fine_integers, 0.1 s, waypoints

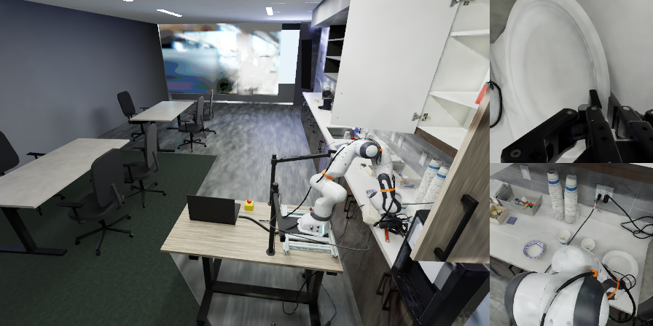R 546 -23 60, 65 -32 -69, -62 30 -73, 11. Camera -340 -1300 1191, -13 88 -46, 99 15 0
54613,-2265,6035,-13595,21697,-9399,1127

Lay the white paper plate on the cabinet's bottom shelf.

54670,-2387,7286,-13454,21397,-9751,18
